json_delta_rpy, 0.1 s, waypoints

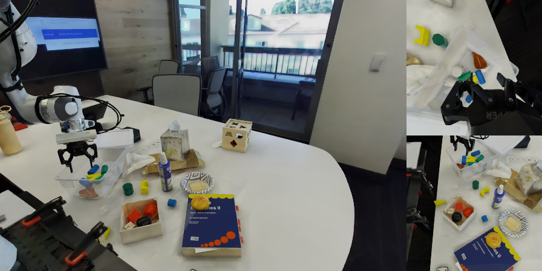R 397 291 116, -15 -12 -98, -87 49 8, 71. Camera 9 -546 638, 77 46 -44, 51 -86 -2

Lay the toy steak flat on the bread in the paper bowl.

{"arm": {"position": {"x": -5.4, "y": -4.3, "z": -10.3}, "rotation": {"roll": 0.0, "pitch": 0.2, "yaw": -0.1}, "grip": 0.82}}
